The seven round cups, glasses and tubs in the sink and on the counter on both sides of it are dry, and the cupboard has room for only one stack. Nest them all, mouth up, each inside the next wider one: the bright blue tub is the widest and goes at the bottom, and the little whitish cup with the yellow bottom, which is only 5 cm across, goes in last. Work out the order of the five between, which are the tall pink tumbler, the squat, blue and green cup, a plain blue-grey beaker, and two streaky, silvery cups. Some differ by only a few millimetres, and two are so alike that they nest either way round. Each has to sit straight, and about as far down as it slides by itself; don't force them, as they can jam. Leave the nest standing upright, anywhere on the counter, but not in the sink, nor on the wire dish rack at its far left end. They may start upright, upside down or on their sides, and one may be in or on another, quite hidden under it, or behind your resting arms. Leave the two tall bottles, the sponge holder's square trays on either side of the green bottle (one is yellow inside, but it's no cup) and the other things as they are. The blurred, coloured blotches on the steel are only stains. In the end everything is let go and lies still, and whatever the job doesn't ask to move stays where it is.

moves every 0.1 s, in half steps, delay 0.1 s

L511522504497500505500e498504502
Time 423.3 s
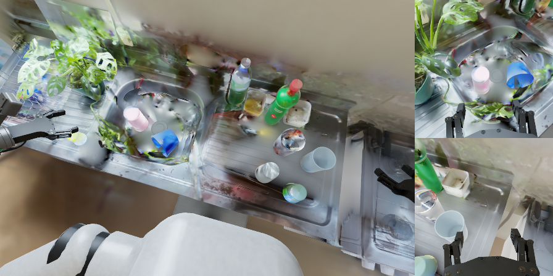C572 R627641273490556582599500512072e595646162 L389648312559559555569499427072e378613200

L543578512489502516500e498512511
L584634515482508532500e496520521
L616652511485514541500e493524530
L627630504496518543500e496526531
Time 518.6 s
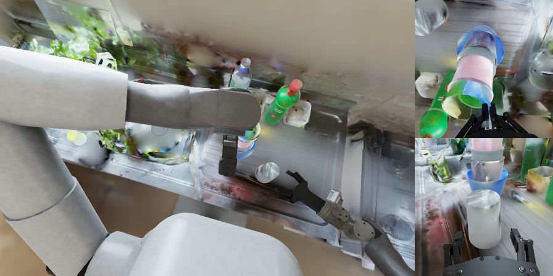C572 R564684269423518561562500578072e622609181 L521645305518595526403513518002e435550278

L500506498500500500522
L500502500498500500517
hold
hold
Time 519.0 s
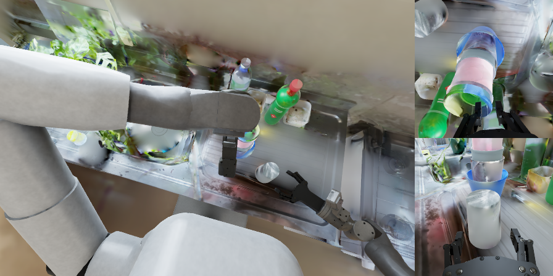C572 R564684269423518561562500578072e622609181 L521646305518595525403513518022e435550279

hold
hold
L498490498
L495478497
L500478500
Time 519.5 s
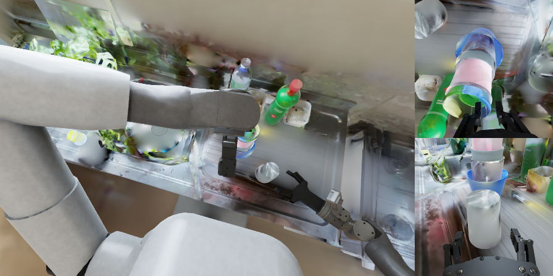C572 R564684269423518561562500578072e622609181 L520645304517596524402512518022e435550278

L500474500502500498540
L498470498502500498540
L500464498502502498534
L499468496500502500515
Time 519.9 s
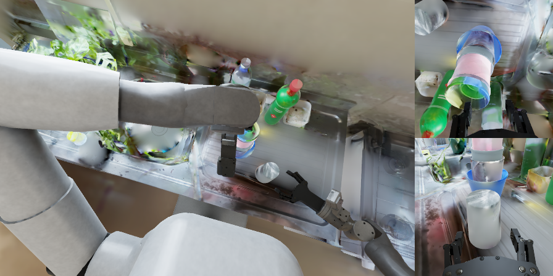C572 R564684269423518561562500578072e622609181 L519640304517595525403513518063e433549277

L500478500502500500505e497488486
L502488502e500490490
L502496502
hold
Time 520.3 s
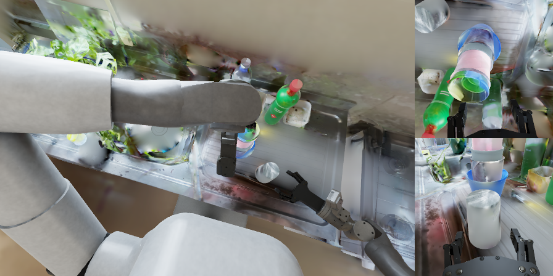C572 R564684269423518561562500578072e622609181 L519638304517595526403513518067e432547275

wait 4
L498500502e494504503
L495500507497498496500e485512509
L491500516494496491500e469524518
L485500527494494489500e454538525
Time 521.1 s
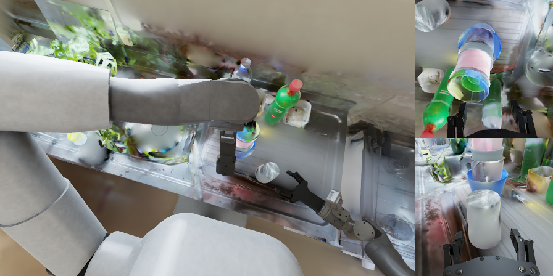C572 R564684269423518561562500578072e622609181 L518637306520595525403516517067e428550277

L478504537493490487500e442552529
L468510545493486483500e432564529
L454516556492482481500e419576523
L434526561491478483500e413588514
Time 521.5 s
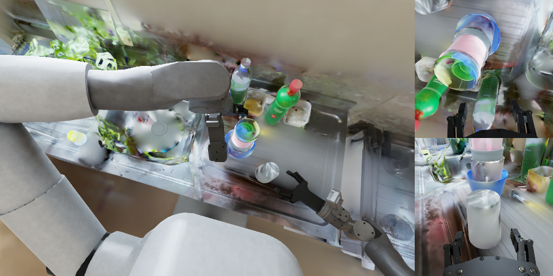C572 R564684269423518561562500578072e622609181 L513638314527593524404525510067e418560281

L417536567491472485500e409596503
L395548571491468485500e404600488
L373562571492462489500e402602468
L349574563493458493500e407598450
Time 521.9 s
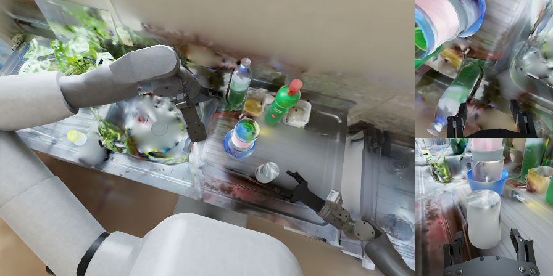C572 R564684269423518561562500578072e622609181 L492647330531591526408535486067e398580278

L326584551494454499500e410592432
L305592533493452505500e417582414
L290594511494452509500e426568400
L278592489492452514500e436552390
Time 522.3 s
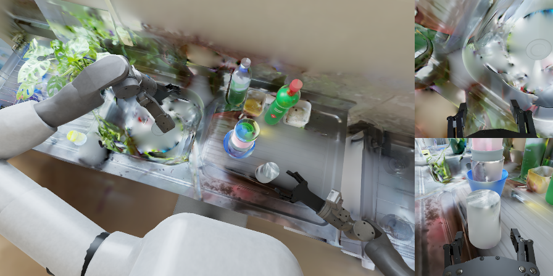C572 R564684269423518561562500578072e622609181 L459662339521592532415533460067e383595266

L272584466491452518500e450536385
L272572445492454524500e462520385
L281556427491456526500e473506389
L299542416491460526500e483496397
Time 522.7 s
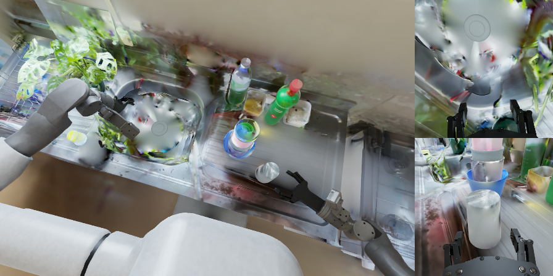C572 R564684269423518561562500578072e622609181 L408679330494595530431518430067e373601242

L319526414493466526500e491488408
L346514415492472524500e497484421
L376504426492476522500e500484437
L410498442495484515500e502486455
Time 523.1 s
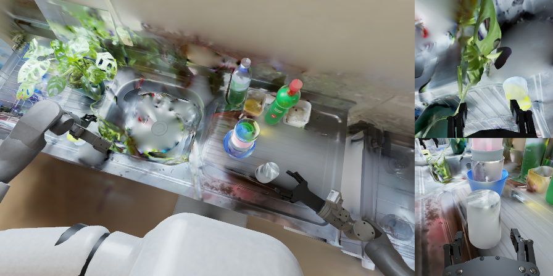C572 R564684269423518561562500578072e622609181 L380682316475594523443505418067e371600227

L447496465498490509500e503490471
L477498484499496504500e502494487
L493498495
L495498497
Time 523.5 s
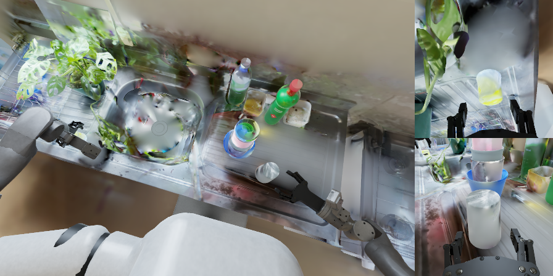C572 R564684269423518561562500578072e622609182 L371682310469593520448500415067e371598222

L496498499
L496498499
L496498499
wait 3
R491502508500492500500
R483506516500484500500
R482502522502484500500
R482502522502490500500
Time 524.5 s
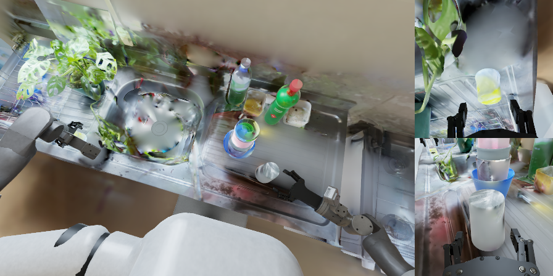C572 R561685270418518554555501583072e622612184 L370682310468593520448500414067e371598221

R479502520
R479502516502496500500
R479502516
R479502516
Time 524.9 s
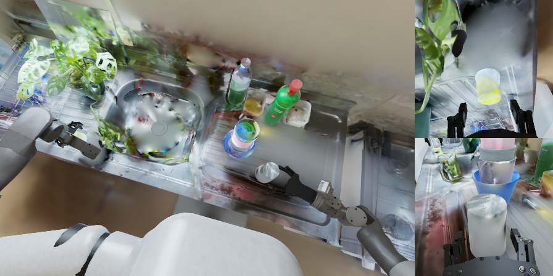C572 R557686274417518552553500585072e621616186 L370682310468593520448500414067e371598221

R482502514
R482500512
R484500511
R485500509
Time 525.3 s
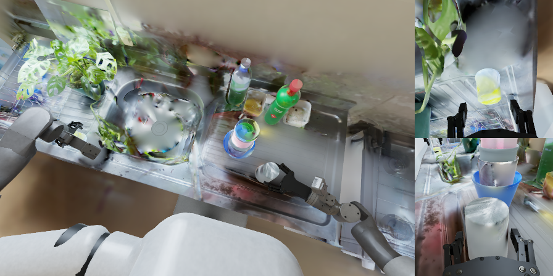C572 R554687276417518552553500585072e621618187 L370682310468593520448500414067e371598221

R489500508
R493498505500500500460
R498496502500500500460
R500496500502500500460
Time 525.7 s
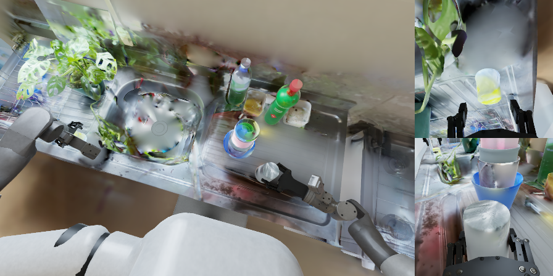C572 R552687277417518552553500585061e621619188 L370682310468593520448500414067e371598221

R500498502502500500460
R500498500502500500460
R500486500
R500476500
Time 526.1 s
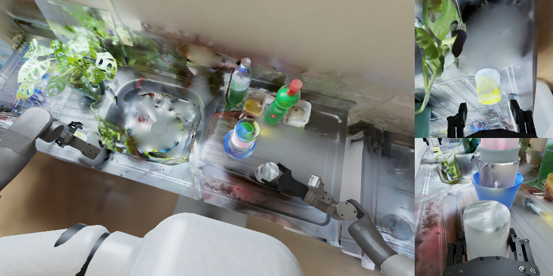C572 R552686276417518552553500585062e621618187 L370682310468593520448500414067e371598221

R500470502
R501468504
R501466504
R500476502
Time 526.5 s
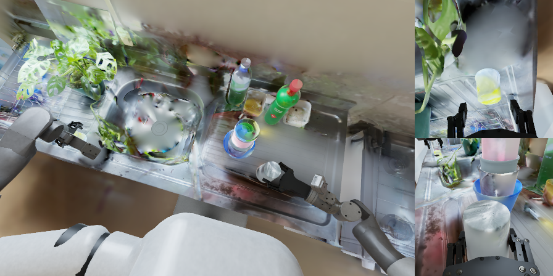C572 R552681277417518552553500585062e621615186 L370682310468593520448500414067e371598221

R500488502
hold
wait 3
R500498500500498498490e500498500
R500500502503498493490e500496500
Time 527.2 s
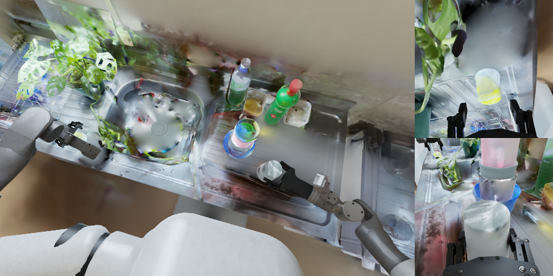C572 R552679277417518552553500585062e622613186 L370682310468593520448500414067e371598221

R501502504506496487490e502492500
R501504506508494480490e502490500
R504502511513494473490e502486500
R507500517518494468490e504482499
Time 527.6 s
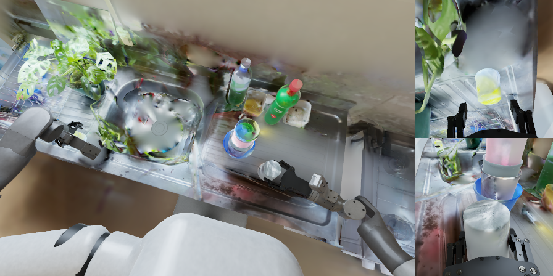C572 R552680278418525551550489586062e622612185 L370682310468593520448500414067e371598221

R512496520522492463490e504480497
R517494525525492461490e503480495
R525486534529494458490e503478495
R528478541534494455490e501476494
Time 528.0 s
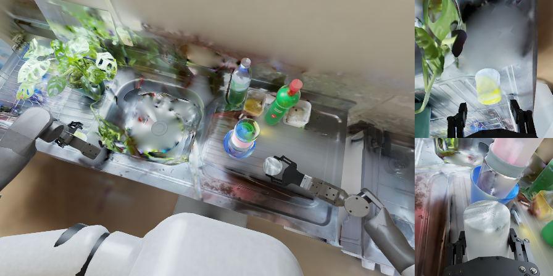C572 R555680282424539552538463585062e622608185 L370682310468593520448500414067e371598221

R531466547540494454490e500476492
R534454551544496453490e500478490
R534442553546496453490e499478486
R530430553548494454490e500480488
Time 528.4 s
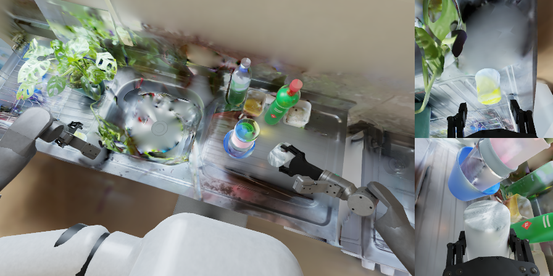C572 R562674291436547561517431570062e623604183 L370682310468593520448500414067e371598221

R524420552551494456490e498480488
R519412549553494457490e497482486
R512406541552492462490e497484486
R506406531549492466490e497486486
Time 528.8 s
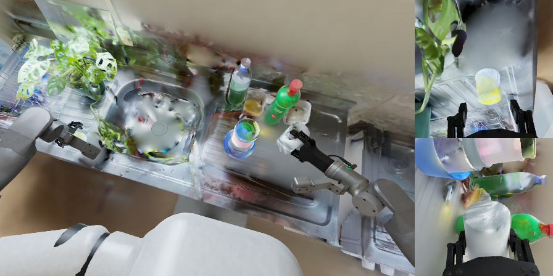C572 R567656302448539576484408536062e622599180 L370682310468593520448500414067e371598221

R501408524545492469490e497488486
R495416517541492472490e497490486
R492424512536492475490e498492488
R491438508529492480490e498496490
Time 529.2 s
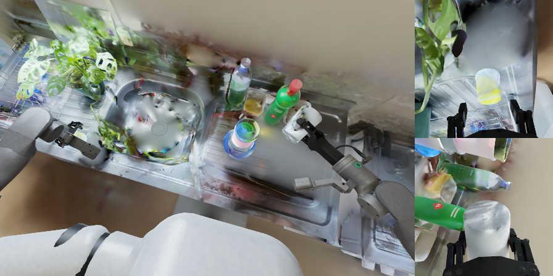C572 R566641305449527582466407510062e622597178 L370682310468593520448500414067e371598221

R495452505522494488490e499498494
R498472502515498493490e499498496
R500488502507500497490e500500498
hold
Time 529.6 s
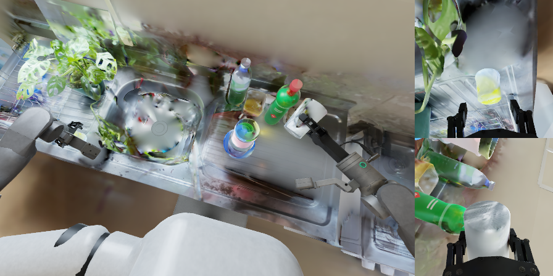C572 R565633306448521583458409496062e621597177 L370682310468593520448500414067e371598221

hold
hold
hold
R501498504502502498490e500502502
R502498510507500495490e501504508
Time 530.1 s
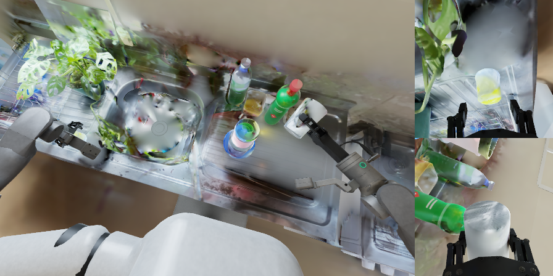C572 R565633306449520584457410496062e621597177 L370682310468593520448500414067e371598221

R497496517514498489490e505510515
R497496525521498484490e506514523
R489494529527496479490e508518529
R481490530532492476490e507522535
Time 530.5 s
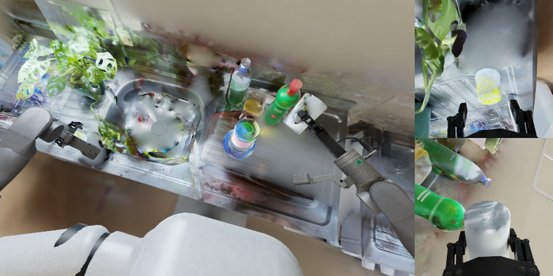C572 R564631310449515585449416484062e622599180 L370682310468593520448500414067e371598221

R470486526538490475490e507524539
R459482522542486474490e506526544
R445482512544482473490e505526546
R436482504548478473490e503526548
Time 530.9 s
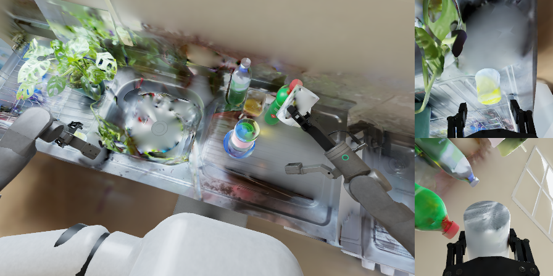C572 R556628315441499581436440453062e623604189 L370682310468593520448500414067e371598221

R427484491548476475490e501526547
R423490482546474475490e498526545
R421496472543472478490e496524543
R427504467539472480490e495522540
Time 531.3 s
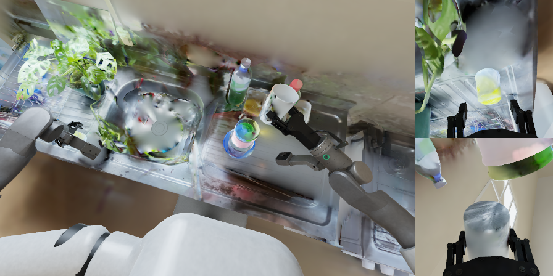C572 R542625311427487567438469428062e623609197 L370682310468593520448500414067e371598221

R434508464534476483490e494518534
R447508467528480487490e495514527
R460508473521484490490e496510521
R477504486513490493490e498506513
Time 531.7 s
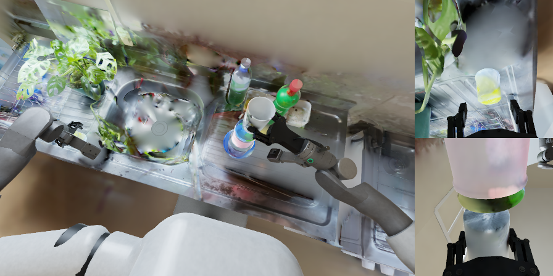C572 R528627303414483549451496413062e622612203 L370682310468593520448500414067e371598221

R491500496506496497490e499502504
hold
hold
hold
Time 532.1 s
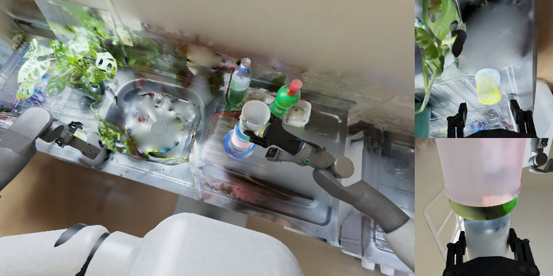C572 R527627302413483547453499412062e622613205 L370682310468593520448500414067e371598221

hold
R502506502
R504510501
R502514502
R502514500
R502514498500502500490
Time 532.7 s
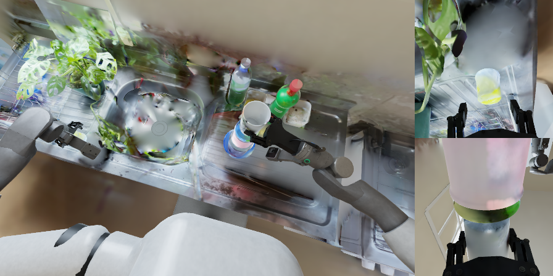C572 R527628303413483547453499412062e622613205 L370682310468593520448500414067e371598221

R502512498
R500508498
R500506500
R500510500
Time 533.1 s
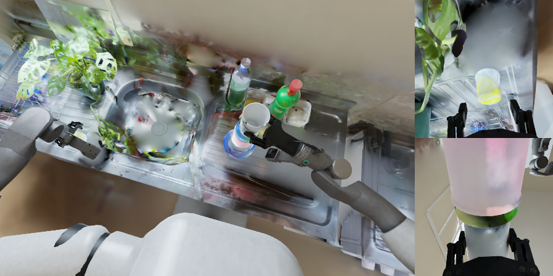C572 R528630303414483547452500412062e622614205 L370682310468593520448500414067e371598221

R500512500
R500512500
R500510500
R500508498
